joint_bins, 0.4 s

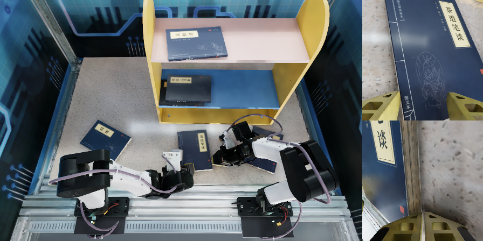R joints 19 83 26 -19 -40 22, 173 -129 11, -4 67 -74, 4 -74 -67, 0. L joints -81 94 31 10 -38 -67, 155 -4 27, 68 -37 -63, -16 -92 37, 44. Camera -167 -3 945, 50 1 -86, 0 -100 -1

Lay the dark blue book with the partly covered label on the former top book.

128 128 128 128 128 128 2 126 121 155 78 127 128 120
